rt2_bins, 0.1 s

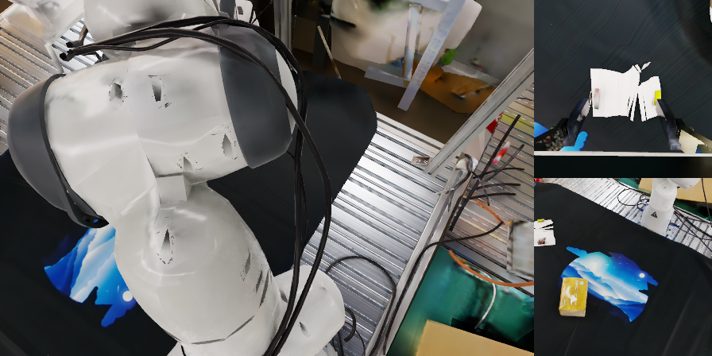R 438 408 156, 2 5 -100, 70 -72 -2, 80. Camera 12 -28 859, 33 25 -91, 55 -83 -3

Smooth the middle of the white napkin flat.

0 128 128 128 127 128 128 0
